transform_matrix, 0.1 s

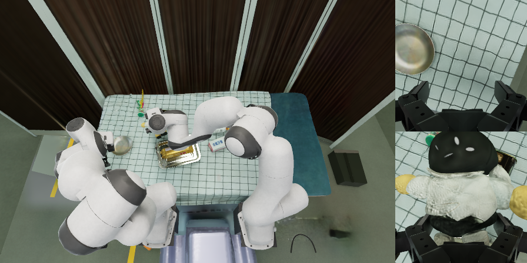R 445 272 132, 42 18 -89, 38 -92 0, 78. L 252 508 175, 0 1 -100, -96 -27 0, 85. Camera -156 26 1208, 47 2 -88, 1 -100 -2
right matrix: 0.826 0.380 0.417 0.445 0.338 -0.925 0.175 0.272 0.452 -0.004 -0.892 0.132; gripper: 0.078
left matrix: 0.266 -0.964 -0.001 0.252 -0.964 -0.266 0.007 0.508 -0.007 -0.001 -1.000 0.175; gripper: 0.085

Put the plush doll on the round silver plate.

right matrix: 0.750 0.550 0.368 0.417 0.490 -0.835 0.250 0.328 0.445 -0.007 -0.895 0.131; gripper: 0.038
left matrix: 0.262 -0.965 -0.001 0.205 -0.965 -0.262 0.004 0.544 -0.004 0.000 -1.000 0.181
